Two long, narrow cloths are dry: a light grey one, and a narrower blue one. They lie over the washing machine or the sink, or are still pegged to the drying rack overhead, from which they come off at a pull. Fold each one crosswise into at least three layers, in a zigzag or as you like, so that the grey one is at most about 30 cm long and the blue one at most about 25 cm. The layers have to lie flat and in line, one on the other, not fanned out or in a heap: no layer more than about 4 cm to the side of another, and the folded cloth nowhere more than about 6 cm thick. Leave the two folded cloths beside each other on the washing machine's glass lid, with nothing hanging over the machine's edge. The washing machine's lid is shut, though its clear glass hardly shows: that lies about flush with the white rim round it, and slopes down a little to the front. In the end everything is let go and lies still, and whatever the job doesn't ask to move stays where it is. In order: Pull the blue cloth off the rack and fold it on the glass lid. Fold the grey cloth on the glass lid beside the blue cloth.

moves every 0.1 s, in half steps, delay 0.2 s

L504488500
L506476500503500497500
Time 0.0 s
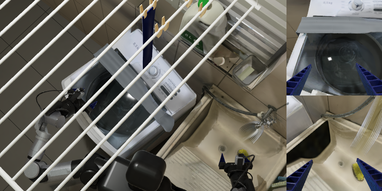C576 R617976290498560580600503500103e587942178 L427976369558559557571498430103e370939268

L508472499
L508472499503500497500
L511470500506500498500
L511472500506500498500
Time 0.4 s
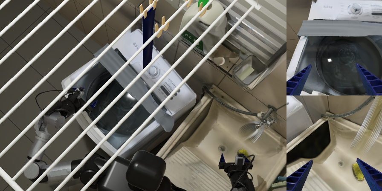C576 R617976290498560580600503500103e587942178 L428971369559556558571498430103e370939268

L508472499503500497500
L508472499503500497500
L509472501505500496495
L511470500505500496495
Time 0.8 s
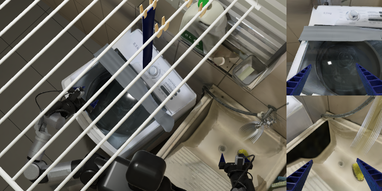C576 R617976290498560580600503500103e587942178 L430965369560554560571498430103e370939267

L509470501
L508470499504500498500
L510470498503500497500
L510472498503500497500
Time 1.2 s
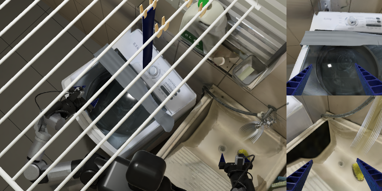C576 R617976290498560580600503500103e587942178 L432960369561551561572499430099e369939268

L509472501506500498500
L511472500
L511470500503500497500
L510470498505500496500
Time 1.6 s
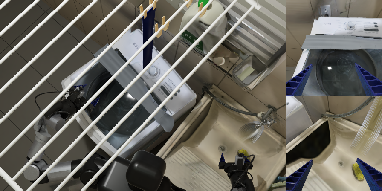C576 R617976290498560580600503500103e587942178 L434954369561548563572499431099e369938268

L508472499
L509470501503500497500
L511470500505500496500
L508472499
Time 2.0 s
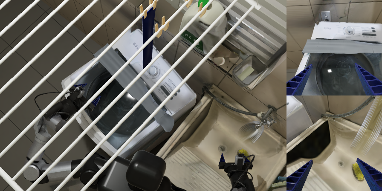C576 R617976290498560580600503500103e587942178 L436948369563545564572499430099e369937268

L508470499505500496500
L509470501
L509472501503500497494
L509470501504500498494
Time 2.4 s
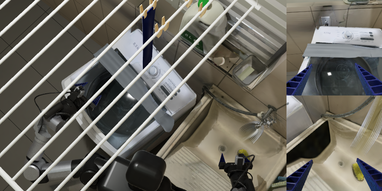C576 R617976290498560580600503500103e587942178 L437942369563542565572499431099e369937269

L508470499505500496500
L508470499
L509470501503500497500
L509470501506500498500
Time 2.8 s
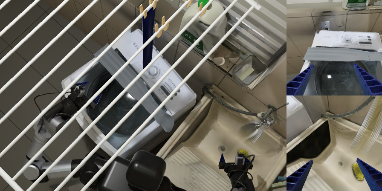C576 R617976290498560580600503500103e587942178 L439937369564539566572499431094e369936270

L508470499505498496500
L509470501
L509470501504500498500
L507472501506500498500
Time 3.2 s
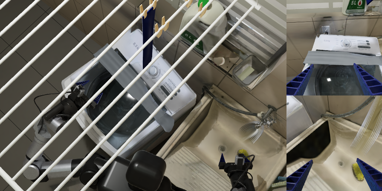C576 R617976290498560580600503500103e587942178 L441931369565536567572499431094e369935271

L508472499
L509470501505500496500
L509470501505500496500
L509468501
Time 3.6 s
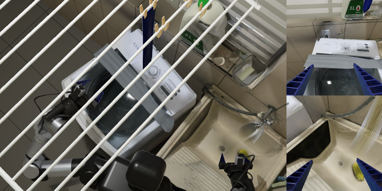C576 R617976290498560580600503500103e587942178 L443925369565533568572500431094e369933273

L508468499505500496500
L506470500
L506470500505500496494
L509470501505500496494
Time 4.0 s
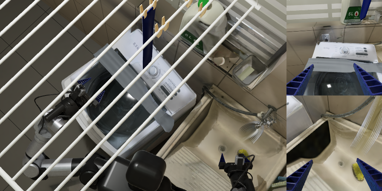C576 R617976290498560580600503500103e587942178 L444920369566529569572499431094e369932275

L509470501
L509468501503498497500
L506468500505498496500
L506470500
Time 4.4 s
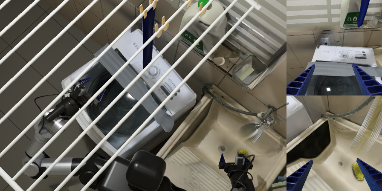C576 R617976290498560580600503500103e587942178 L446914369566526570573499431088e369930276

L509470501504500498500
L507472501505500496500
L507472501505500496500
L506470500
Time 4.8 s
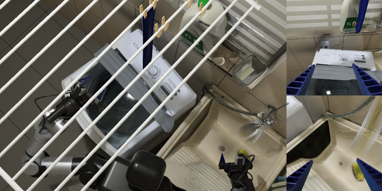C576 R617976290498560580600503500103e587942178 L448908369567523571573499431088e370928278

L508468499505500496500
L507468501505500496500
L509468501505500496500
L508468499
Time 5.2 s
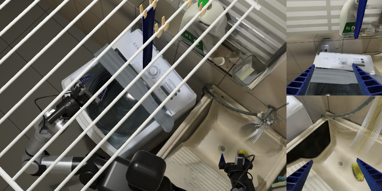C576 R617976290498560580600503500103e587942178 L450902369567520571573499431088e370927280

L506468500506498498500
L507470501
L509472501503500497494
L506472500503500497494
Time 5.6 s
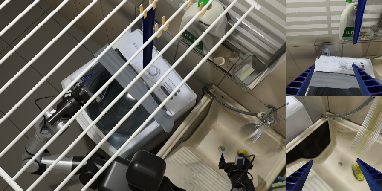C576 R617976290498560580600503500103e587942178 L452896368567516572573500432088e371924282

L506470500505500496500
L508468499505500496500
L509468501505500496500
L507468501
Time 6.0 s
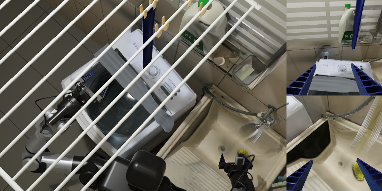C576 R617976290498560580600503500103e587942178 L453891368568513572573500432083e371922283

L506468500505498496500
L506470500505498496500
L510472498e505498522
L509470501503500497500e506498526
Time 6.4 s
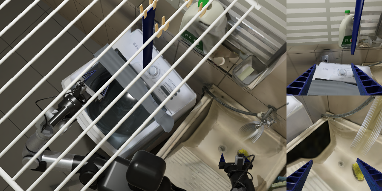C576 R617976290498560580600503500103e587942178 L455885368567510573574500432083e372920286

L508468499505500496500
L506470500505500496500
L508470499
L506468500503500497500
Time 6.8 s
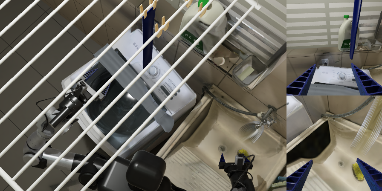C576 R617976290498560580600503500103e587942178 L457880368568507573574500432083e373919289

L506468500505500496500
L506470500505498496500
L508470499505500496494
L508470499503500497494
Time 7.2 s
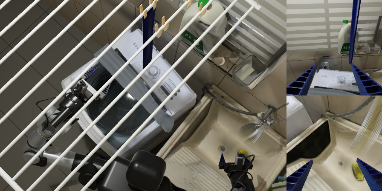C576 R617976290498560580600503500103e587942178 L458874368567503574574500433083e374917292

L506468500503500497500e509492520
L508468499505500496500e509494522
L509470501
L508472499503500497500
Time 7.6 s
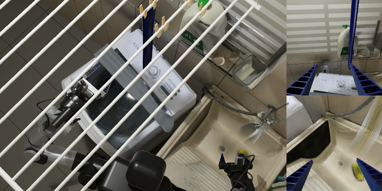C576 R617976290498560580600503500103e587942178 L460868368567499574574500433077e376914294

L506470500503500497500
L506470500505500496500
L506470500505498496500
L506468500
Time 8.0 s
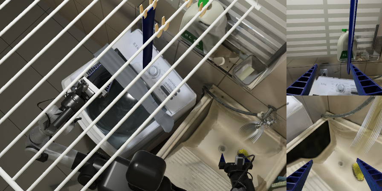C576 R617976290498560580600503500103e587942178 L462862368567497574574500433077e378912297

L508468499503500497500
L506470500505500496500
L508468499505500496500
L508468499505500496500
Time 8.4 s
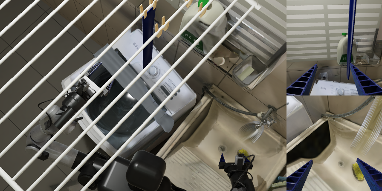C576 R617976290498560580600503500103e587942178 L464857368567493574574500433077e380909298

L508468499
L506470498503500497500
L506470498505500496494
L506470500505500496494
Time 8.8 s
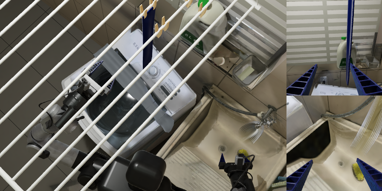C576 R617976290498560580600503500103e587942178 L466851368567490574574500433077e382906300

L508468499505500496500
L508466499
L508468499503500497500
L506470500504500494500
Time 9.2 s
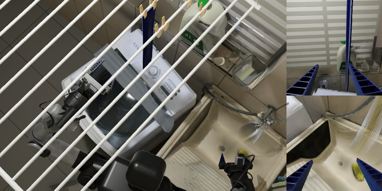C576 R617976290498560580600503500103e587942178 L467845368566487574574500433072e383904301

L506470498504500494500
L507470497
L507468497503500497500
L506468500505498496500
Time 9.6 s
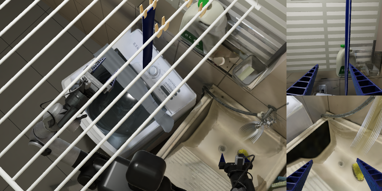C576 R617976290498560580600503500103e587942178 L469839368566483573574500433072e386901302

L506470500505498496500
L508470499
L506468500505500496500
L506468498505500496500
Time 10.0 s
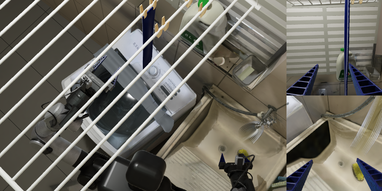C576 R617976290498560580600503500103e587942178 L471833368565480574575500434072e389898304

L507470497503500497500
L507470497503500497500
L506470500505500496494
L506468500505500496494
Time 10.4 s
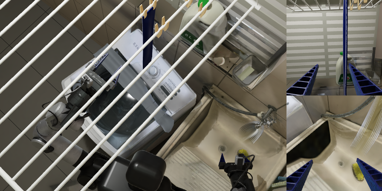C576 R617976290498560580600503500103e587942178 L472828368564477573575500434071e391895305

L508468499
L506468498503500497500
L504470498505500496500e510484492
L506470500505500496500e510484492
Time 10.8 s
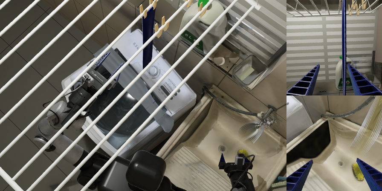C576 R617976290498560580600503500103e587942178 L474822368564474572575500434066e394892305

L506470500503498497500
L508470499502500495500
L506470500502500495500
L504470500505500496500
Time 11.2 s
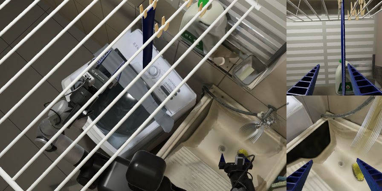C576 R617976290498560580600503500103e587942178 L476816367563470572575500434066e397889304

L506470500505500496500
L506470500
L508468499503500497500
L506468498505500496500
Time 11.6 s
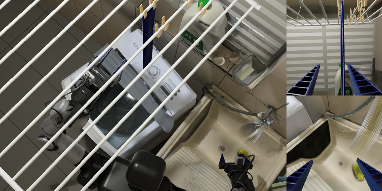C576 R617976290498560580600503500103e587942178 L478810368562467571575500434066e400886305

L506470498505500496500
L506470498505500496500
L504480498
L499492498
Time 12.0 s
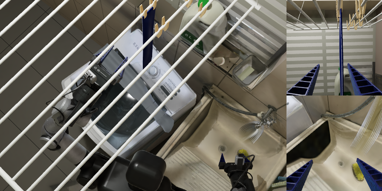C576 R617976290498560580600503500103e587942178 L479805367561464570575500434066e403884305

L497496499
hold
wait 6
L510496504500498500489
L521492509500498500489
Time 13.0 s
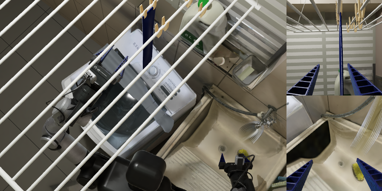C576 R617976290498560580600503500103e587942178 L479804367561463570575500434066e405883305

L528492510498500501494
L523494514
L524494516
L525494518
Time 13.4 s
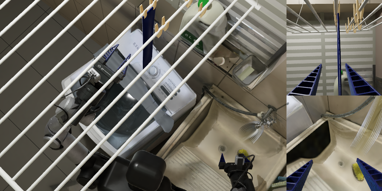C576 R617976290498560580600503500103e587942178 L484801368561463570575499434056e408881305

L514498513
L513500514500498500492
L519496514500498500492
L527496517498498501495
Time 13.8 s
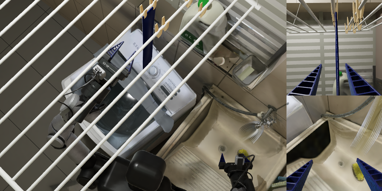C576 R617976290498560580600503500103e587942178 L487800370560463570576500435052e413878305

L523492519
L523492519
L522494517
L514498512
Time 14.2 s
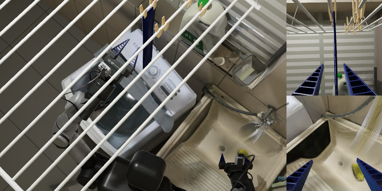C576 R617976290498560580600503500103e587942178 L493798373560463571576500435048e418876306

L510498513500498500493
L511496515500498500493
L514498518
L511496517
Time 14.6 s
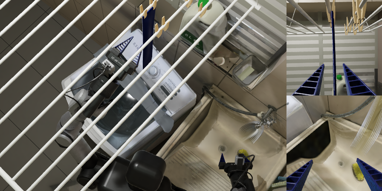C576 R617976290498560580600503500103e587942178 L496796375560463571577500436041e423875306

L511496515
L510496513
L507498512
L507500510500500500492
